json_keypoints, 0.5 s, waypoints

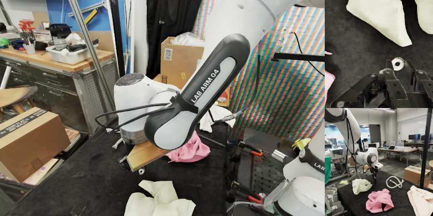R 515 283 43, -2 -1 -100, 42 91 -2, 20. Camera 292 545 540, 40 -72 -56, -86 -51 4
{"arm": {"points": [517.6, 284.3, 163.4, 507.0, 265.1, 43.7, 523.8, 301.4, 43.1]}}

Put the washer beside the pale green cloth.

{"arm": {"points": [520.0, 296.8, 138.1, 511.1, 278.4, 18.2, 527.9, 314.6, 18.0]}}
